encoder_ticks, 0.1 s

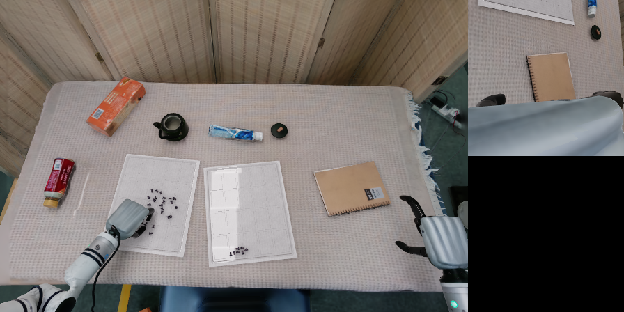R joints 2 -67 5 -88 -88 86 -5, 332 -424 196, 49 42 -77, 85 -5 52, 103, tips -17 69 145, -20 159 147, -29 79 93, -42 84 75, -56 85 63. L joints -32 -83 1 -77 79 50 18, 378 268 10, -8 -30 -95, 91 -42 5, 16, tips 6 98 114, 25 117 142, 24 81 82, 39 86 72, 57 83 68. Camera 208 -20 875, 42 1 -91, -2 -100 -2
2072,1282,2101,1043,1044,3024,1990,103,-17,69,145,-20,159,147,-29,79,93,-42,84,75,-56,85,63,1679,1100,2061,1171,2943,2616,2248,16,6,98,114,25,117,142,24,81,82,39,86,72,57,83,68

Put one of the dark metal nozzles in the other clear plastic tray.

2072,1282,2101,1043,1044,3024,1990,103,-17,69,145,-20,159,147,-29,79,93,-42,84,75,-56,85,63,1678,1091,2064,1189,2949,2615,2238,23,6,98,115,25,117,142,24,81,82,39,86,72,57,83,68
